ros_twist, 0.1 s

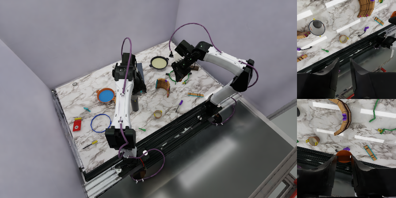R 241 -186 207, 34 20 -92, 20 -97 -14, 37. L 230 87 278, 22 -45 -86, -27 -88 39, 27. Camera -183 311 940, 45 -29 -85, -54 -84 0

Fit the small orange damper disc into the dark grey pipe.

right_twist: {linear: {x: -0.007, y: 0.067, z: 0.014}, angular: {x: 0.29, y: -0.26, z: 0.35}}
right_gripper: {position: 0.026}
left_twist: {linear: {x: 0.008, y: -0.095, z: -0.042}, angular: {x: -0.09, y: 0.52, z: -0.12}}
left_gripper: {position: 0.027}
